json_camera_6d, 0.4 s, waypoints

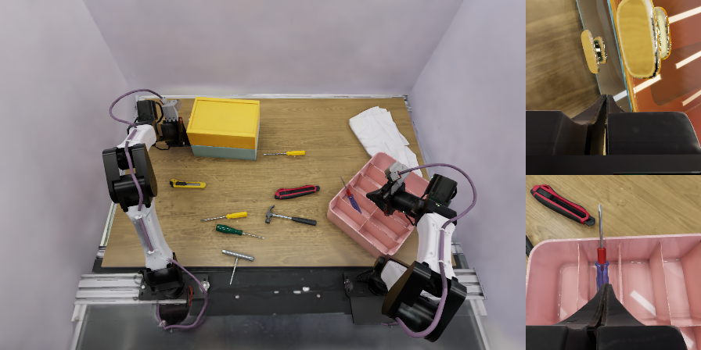R 327 59 926, -63 -37 68, 72 -61 34, 0. L -263 -124 1119, 53 -15 83, 85 3 -53, 0. Camera 961, 0 -50 -87
{"right": {"position": [0.327, 0.059, 0.926], "rotation": [-0.286, -0.700, -0.654, 0.718, -0.609, 0.338], "gripper": 0.000}, "left": {"position": [-0.263, -0.124, 1.119], "rotation": [-0.058, -0.988, -0.142, 0.846, 0.027, -0.533], "gripper": 0.000}}

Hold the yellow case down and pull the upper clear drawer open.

{"right": {"position": [0.301, 0.028, 0.896], "rotation": [-0.270, -0.708, -0.652, 0.721, -0.598, 0.351], "gripper": 0.000}, "left": {"position": [-0.252, -0.130, 1.116], "rotation": [-0.056, -0.986, -0.157, 0.833, 0.040, -0.552], "gripper": 0.000}}
